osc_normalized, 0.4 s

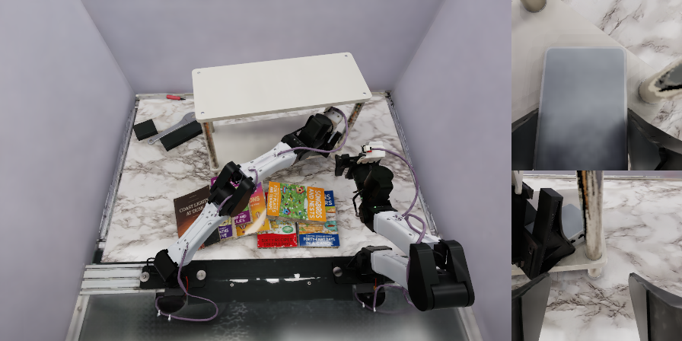R 345 -282 145, 99 7 -12, 7 -100 0, 78. L 458 -215 86, 65 -57 -50, -67 -74 -2, 74. Camera -146 52 945, 49 -2 -87, -3 -100 0

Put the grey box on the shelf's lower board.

[0.000, 0.000, 0.000, 0.000, 0.000, 0.000, -0.78, -0.006, -0.003, 0.001, -0.002, 0.003, -0.006, -0.32]
